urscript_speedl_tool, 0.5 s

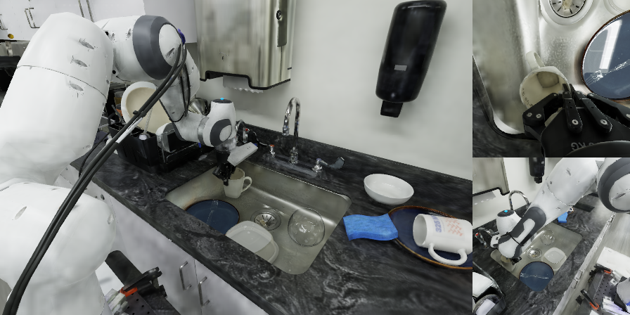R -50 563 867, 1 100 8, -63 6 -77, 7. Camera 507, -1 46 89, 100 2 0

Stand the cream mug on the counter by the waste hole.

speedl(in_tool([0.001, 0.005, -0.045, -0.01, 0.00, 0.00]), a=5)
rq_move(255)
